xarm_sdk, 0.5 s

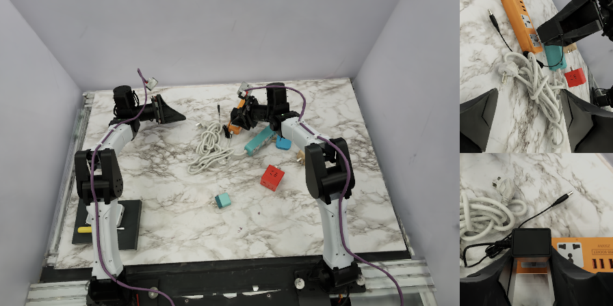R 564 -68 70, 42 82 -38, 89 -46 0, 35. L 569 135 90, 24 -96 -11, -55 -23 80, 75. Camera -3 -21 889, 45 -1 -89, -6 -100 -1
right.set_servo_cartesian([563.6, -68.0, 70.0, 179.9, -67.7, 62.9])
right.set_gripper_position(331)
left.set_servo_cartesian([568.6, 135.4, 89.7, 98.1, -36.2, 9.4])
left.set_gripper_position(708)

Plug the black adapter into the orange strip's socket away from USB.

right.set_servo_cartesian([566.9, -62.4, 76.0, 175.0, -69.0, 68.0])
right.set_gripper_position(0)
left.set_servo_cartesian([568.6, 135.4, 90.0, 98.2, -36.1, 9.4])
left.set_gripper_position(710)
